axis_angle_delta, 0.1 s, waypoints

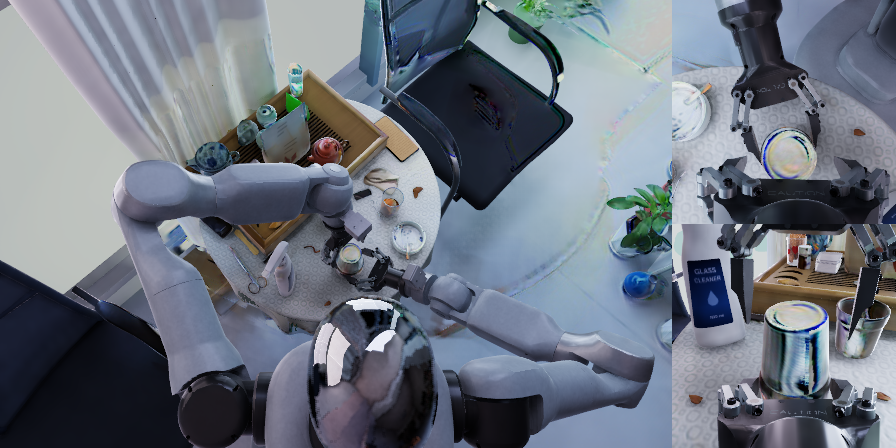R 360 -17 35, 43 75 -50, 87 -50 1, 75. L 361 -14 101, -17 -17 -97, -70 71 0, 95. Camera -10 46 1311, 35 -2 -94, -1 -100 2

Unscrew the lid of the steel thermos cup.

right position: 0.0 -0.1 -0.2; rotation: -0.33 0.89 -0.32 0.6; gripper: 5.8
left position: 0.0 -0.1 -1.6; rotation: 0.79 0.24 0.56 0.6; gripper: 8.8
